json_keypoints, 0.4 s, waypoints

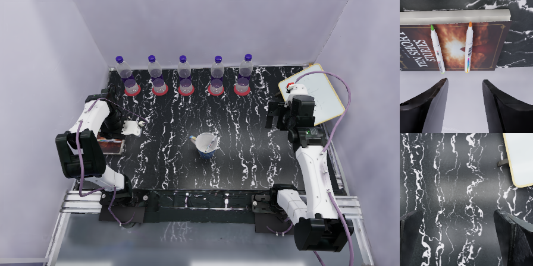R 276 -296 227, 81 2 -59, 2 -100 0, 90. L 252 404 101, 3 12 -99, -100 4 -2, 43. Camera -214 -38 958, 49 5 -87, 6 -100 -3
{"right": {"points": [178.7, -298.9, 298.0, 274.4, -241.5, 227.6, 276.9, -351.3, 227.1]}, "left": {"points": [248.6, 389.8, 220.0, 220.3, 404.8, 100.2, 283.0, 402.4, 101.5]}}

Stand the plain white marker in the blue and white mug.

{"right": {"points": [178.9, -298.9, 298.2, 274.1, -240.9, 227.2, 276.8, -351.6, 226.8]}, "left": {"points": [245.6, 389.8, 220.4, 214.2, 403.9, 101.1, 278.0, 401.6, 101.1]}}
